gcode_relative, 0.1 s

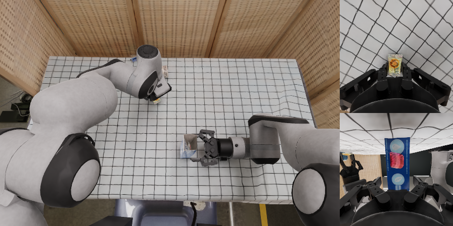R 405 -89 101, -7 100 -1, -100 -7 0, 85. L 659 93 33, -1 0 -100, -63 77 0, 34. Camera 255 -5 857, 36 2 -93, 8 -100 1

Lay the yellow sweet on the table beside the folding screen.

T1 G91 G1 X0.6 Y-6.7 Z2.5
T2 G91 G1 X-12.0 Y2.6 Z2.9 A0.0 B0.0 C0.0 S0.2
